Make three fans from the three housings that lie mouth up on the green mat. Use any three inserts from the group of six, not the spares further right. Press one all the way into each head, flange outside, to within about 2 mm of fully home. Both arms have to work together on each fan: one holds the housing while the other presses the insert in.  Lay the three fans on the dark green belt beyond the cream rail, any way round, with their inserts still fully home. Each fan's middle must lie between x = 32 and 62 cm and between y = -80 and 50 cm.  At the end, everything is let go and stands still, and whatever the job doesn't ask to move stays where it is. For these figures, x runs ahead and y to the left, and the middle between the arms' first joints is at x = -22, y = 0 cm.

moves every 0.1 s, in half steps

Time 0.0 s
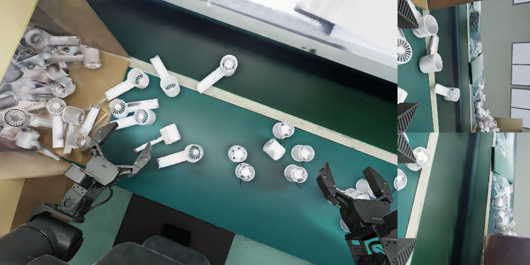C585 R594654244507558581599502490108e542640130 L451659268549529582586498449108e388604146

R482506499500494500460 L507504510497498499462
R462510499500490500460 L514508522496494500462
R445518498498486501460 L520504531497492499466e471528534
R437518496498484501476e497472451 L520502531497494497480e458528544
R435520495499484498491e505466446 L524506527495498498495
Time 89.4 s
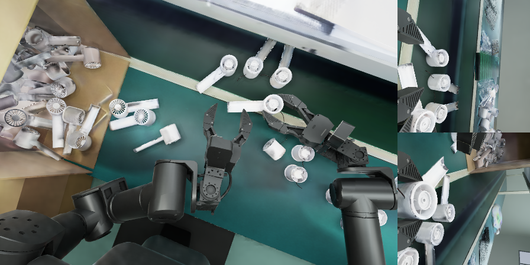C585 R550668286428535560564501576057e587627161 L516652280520549585598498478070e424652205

R554490520503526503490e490508476
R551488524503528503490
R551488524502528504490
R550486520502528504490
R553486521503528503490
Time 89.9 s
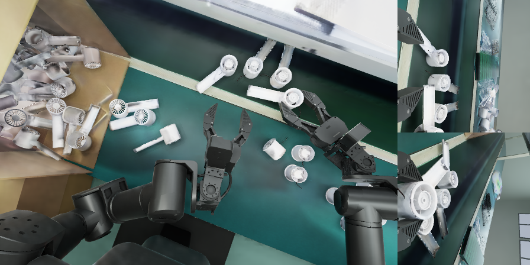C585 R565668292446535577582501557057e586628156 L516652280520549585598498478070e424652205

R551488522503526503490
R551488524503528503490
R551488524503528503490
R551488522502526504490
R551488522502528504490
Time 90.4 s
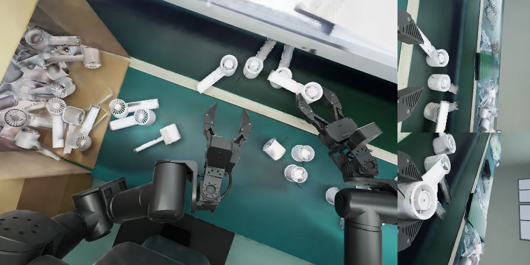C585 R581669297467535588594501535057e583630155 L516652280520549585598498478070e424652205

R551486524503528503490e476520504
R549490523503528503490e473524507
R552494525503530503490
R551496524503528503490
R550502524503528503490
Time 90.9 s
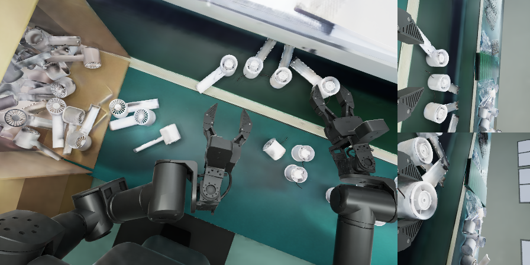C585 R595671301490535593600501510057e578634157 L516652280520549585598498478070e424652205

R551510524503530503490
R542522521503526503490
R536530519503522503490
R520538516503514503490
R507542512503508503490
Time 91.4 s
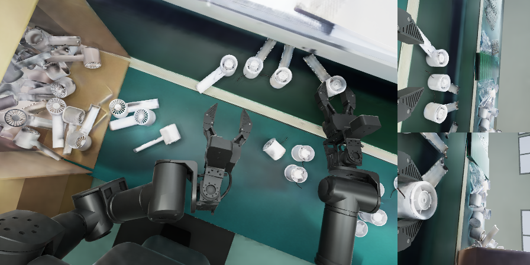C585 R605680304508535593600501491057e572638162 L516652280520549585598498478070e424652205

R501534508
R499524507
R497504508
R496496506
R495496504503500501518
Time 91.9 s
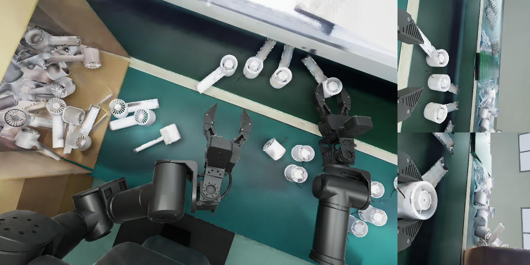C585 R605685305509534594599501490057e570640165 L516652280520549585598498478070e424652205

R495496504503500501518
R495496504501500502516
R497492503503500501507
R498478494
R499468483
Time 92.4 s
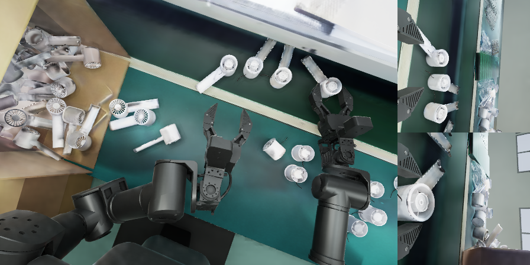C585 R604683305508533594599502490073e570640164 L516652280520549585598498478070e424652205

R502464473
R501466471
R501478482e498500479
R501480487e496500485
R499478487
